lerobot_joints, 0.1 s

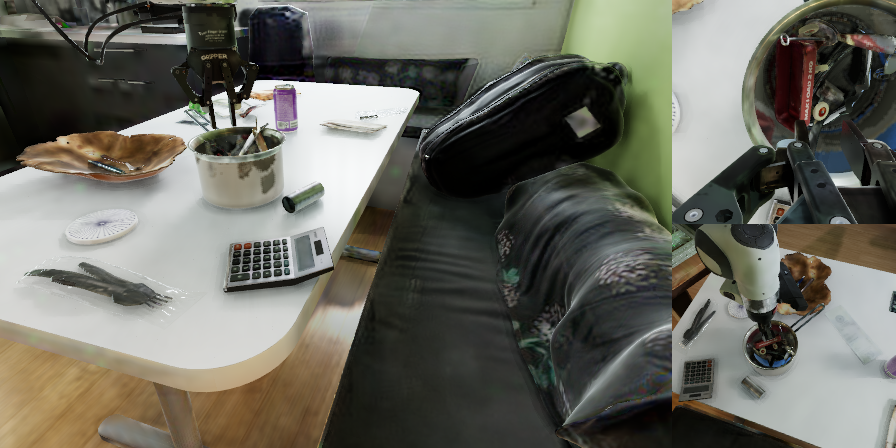R joints 14 31 -10 -101 5 132 117, 653 59 146, -2 -2 -100, 90 -44 -1, 31. Camera 272 -516 323, 66 56 -50, 64 -76 0
{"j1.pos": 13.9, "j2.pos": 31.1, "j3.pos": -9.5, "j4.pos": -101.0, "j5.pos": 5.1, "j6.pos": 131.6, "j7.pos": 117.5, "grip.pos": 35}

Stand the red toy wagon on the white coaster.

{"j1.pos": 12.8, "j2.pos": 32.3, "j3.pos": -8.3, "j4.pos": -98.4, "j5.pos": 6.9, "j6.pos": 129.5, "j7.pos": 115.4, "grip.pos": 34}
